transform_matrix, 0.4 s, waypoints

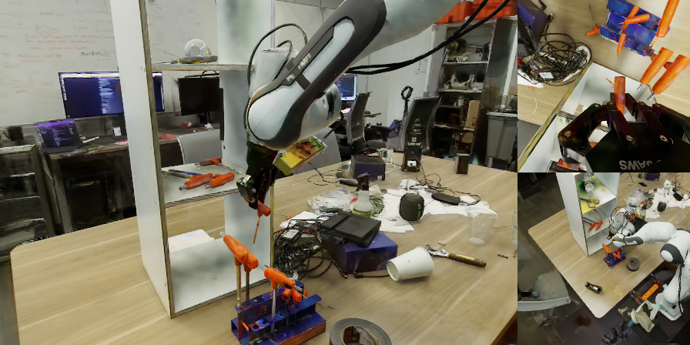R 669 13 307, 29 -8 -95, -28 95 -17, 18. Camera 80 428 596, 78 -56 -29, -58 -81 -1
matrix: -0.915 -0.278 0.293 0.669 -0.314 0.946 -0.082 0.013 -0.254 -0.167 -0.953 0.307; gripper: 0.018

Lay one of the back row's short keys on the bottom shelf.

matrix: -0.434 -0.649 0.625 0.717 -0.840 0.542 -0.020 -0.007 -0.326 -0.534 -0.780 0.245; gripper: 0.000
